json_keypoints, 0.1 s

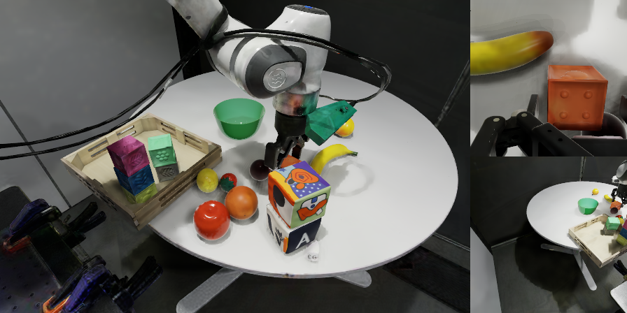R 635 -231 43, 0 0 -100, -100 7 0, 84. Camera 190 -448 487, 58 50 -65, 63 -77 -3
{"arm": {"points": [635.0, -231.6, 163.3, 686.6, -235.1, 43.1, 582.4, -227.2, 43.5]}}

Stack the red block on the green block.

{"arm": {"points": [639.4, -233.3, 158.8, 691.3, -237.2, 38.9, 587.6, -229.2, 38.8]}}
